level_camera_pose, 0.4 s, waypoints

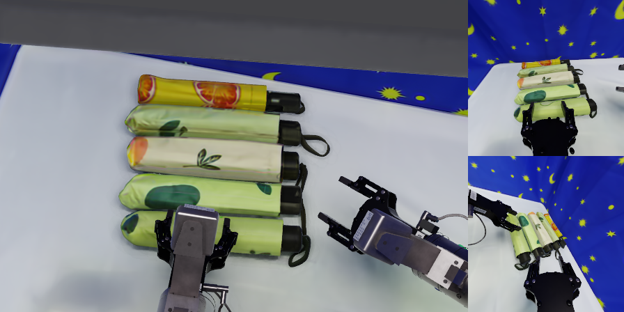R 141 841 290, -63 46 63, 49 -38 78, 48. L -50 875 271, 8 52 85, 99 8 -14, 70. Camera 969, 0 92 39, 100 0 0
R535710323437546563549462578048 L487719318508552585599508486070

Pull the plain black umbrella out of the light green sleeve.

R529725315431561539507453588048 L487719318508551585599508486070
